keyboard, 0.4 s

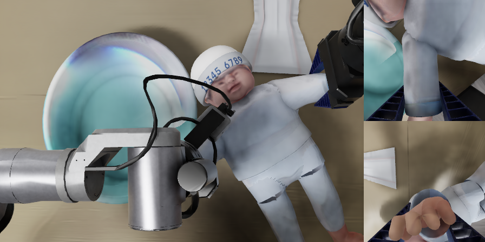R 247 811 249, -11 99 -8, 12 -6 -99, 54. L 22 832 111, 23 95 20, 77 -5 -64, 53. Camera 1032, 0 97 23, 100 0 0

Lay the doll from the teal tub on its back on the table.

R> d30 f31 w2 q3 x40 L> d37 f31 s10 q3 x40
